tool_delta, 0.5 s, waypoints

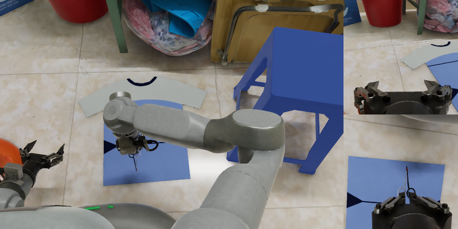R -127 1040 361, 0 100 0, -98 0 -18, 8. L -417 1029 395, 10 56 82, 99 2 -13, 97. Camera 1167, 0 90 44, 100 0 0

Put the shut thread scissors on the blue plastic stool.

R500486486500500496492
